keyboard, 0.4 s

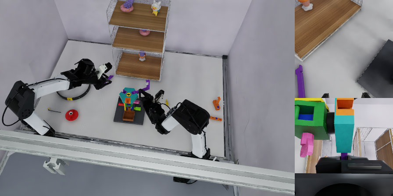R -28 1035 701, -42 -1 91, 0 -100 -1, 12. L -210 1033 777, 64 64 43, 54 2 -84, 33. Camera 1202, 1 84 54, 100 -1 0

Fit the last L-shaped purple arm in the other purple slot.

R> a5 w3 q6 x12 L> a24 f29 w25 k1 q6 j1
